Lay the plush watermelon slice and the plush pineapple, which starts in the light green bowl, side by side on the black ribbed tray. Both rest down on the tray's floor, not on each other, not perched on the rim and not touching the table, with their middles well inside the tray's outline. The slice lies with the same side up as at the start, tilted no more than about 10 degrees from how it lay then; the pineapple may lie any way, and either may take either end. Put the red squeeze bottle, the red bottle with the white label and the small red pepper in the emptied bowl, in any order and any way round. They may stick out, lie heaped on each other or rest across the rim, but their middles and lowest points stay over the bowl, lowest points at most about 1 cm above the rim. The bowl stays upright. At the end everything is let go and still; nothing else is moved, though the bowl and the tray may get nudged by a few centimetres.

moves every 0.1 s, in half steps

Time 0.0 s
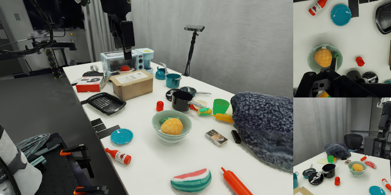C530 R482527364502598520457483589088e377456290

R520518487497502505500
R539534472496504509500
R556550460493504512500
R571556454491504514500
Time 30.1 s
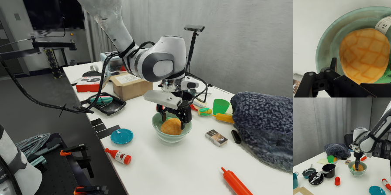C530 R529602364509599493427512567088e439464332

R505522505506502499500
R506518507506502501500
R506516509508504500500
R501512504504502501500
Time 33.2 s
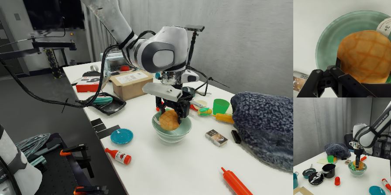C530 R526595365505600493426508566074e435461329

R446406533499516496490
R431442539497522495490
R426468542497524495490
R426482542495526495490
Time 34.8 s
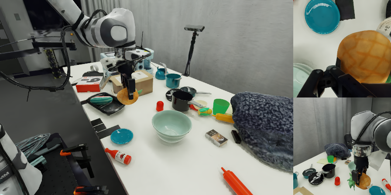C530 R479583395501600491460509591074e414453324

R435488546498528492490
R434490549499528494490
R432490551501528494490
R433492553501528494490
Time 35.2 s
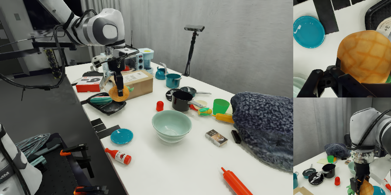C530 R466583403501599489472510595074e412453326

R431494554501528496490
R429500554501530496490
R435506553501528498490
R454506542501522498490
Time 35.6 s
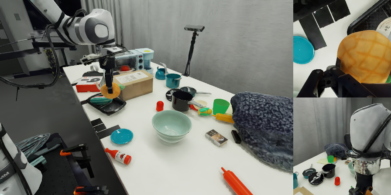C530 R454583410501599490483510598074e410453327

R468516537500520498490
R477522532500520498490
R481526533500518498490
R484526535501516498490
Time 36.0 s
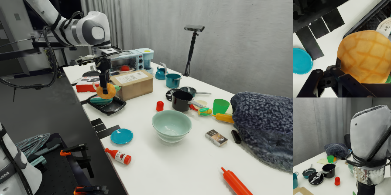C530 R449586411500599488489512599074e410453329

R490522535503514497490
R496520536505512497490
R502520534505510497490
R506522534505508497490
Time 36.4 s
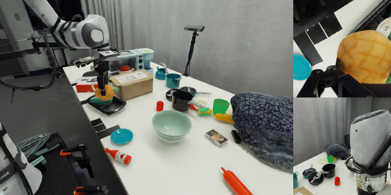C530 R447588412499599487492513599074e410454331

R506524534505508497490
R506524532505508497490
R506520532505506497490
R507514529505506497490
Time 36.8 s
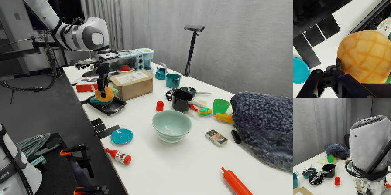C530 R446591413499599487493512599074e411454332

R509510529505506497490
R509506529505506497490
R509504529505506497490
R511504528505506497490
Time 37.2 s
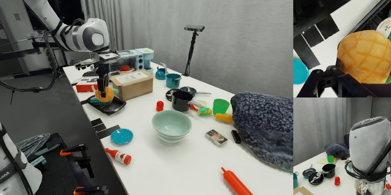C530 R446591413499599488494512599074e411455333

R510504524503504497490
R508504517
R506504509
R507502502
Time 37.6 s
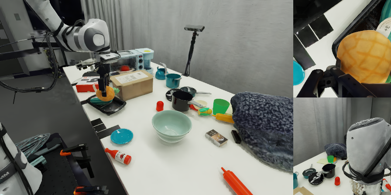C530 R446592417499599490496510599074e412455334

R506500499
R505498497
R503498497
R501498496
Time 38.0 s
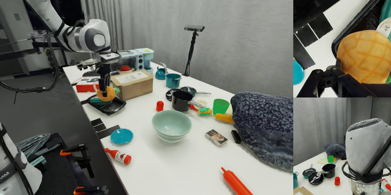C530 R447592417499599490496510599074e413456335

hold
hold
hold
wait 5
R505526503501498498490
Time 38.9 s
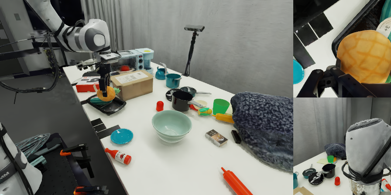C530 R447592417500599490496510599074e413456335

R508548508503496497490
R509554510503496497490
R507562511
R505562511502496500490
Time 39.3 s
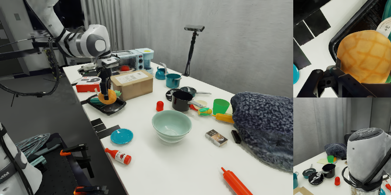C530 R448598417502600491494509599074e415457338

R505556511
R505550511
R504536509
R505528511502498500490
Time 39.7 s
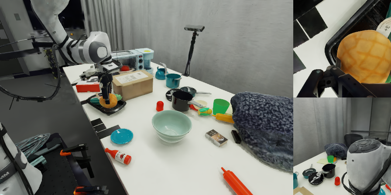C530 R448604418502600491493509599074e417459342

R505524513
R502520508
R498518500499504502490
R498514500
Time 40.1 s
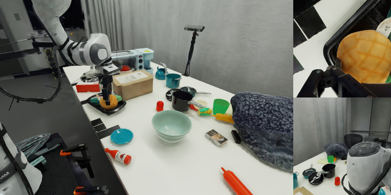C530 R449606418502600491493509599074e418460343

R495512497497504503490
R492512494497504505490
R493510496497504505514
R493510496497504505514
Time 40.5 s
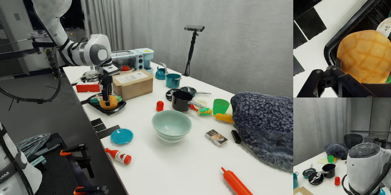C530 R448606417502600491493509599074e418460343

R495508495497504505514
R495508497497502505508
R495508497
R495508497
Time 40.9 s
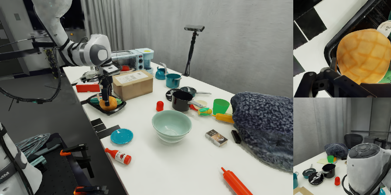C530 R448607417502600491494509599088e418460343

R495506497
R496504499
hold
R501500504
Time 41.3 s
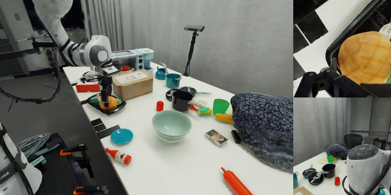C530 R448608416500599490495510599088e418460344

R501498506
R501498504
hold
hold
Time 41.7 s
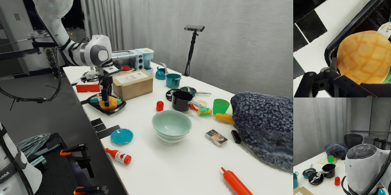C530 R448607417500599490494510599088e418460344

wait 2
R500488502
R499474502
R501448504500502500500
R499424502502504501500
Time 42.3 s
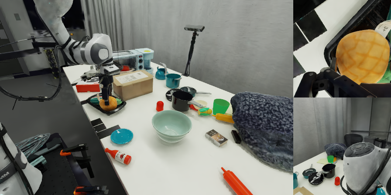C530 R448605418499599489495511599088e418460343

R506392484507510504488
R513370462511514510488
R524382437511516510485
R529402415511514510494
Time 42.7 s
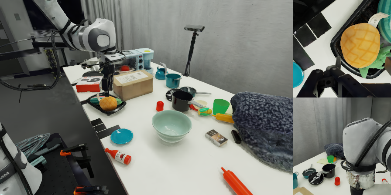C530 R451590416493599493501507600072e413455333

R530436400510514508483
R528460393508514508488
R527478389508514508491
R525486391508514508500
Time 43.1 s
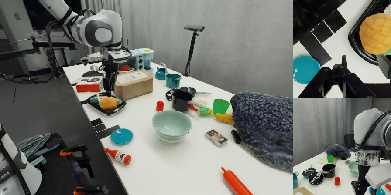C530 R456584403486599497507504600058e409452323

R525490391508514508500
R526490393508514508500
R526490395509516510500
R527490397509516510500
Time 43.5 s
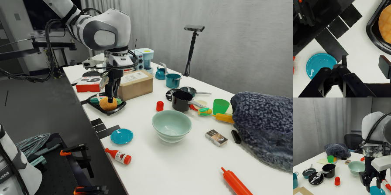C530 R462583389480598502514501599058e408451316

R525490397509516510500
R525492399506514509500
R523492400506514509500
R524492402507514511500
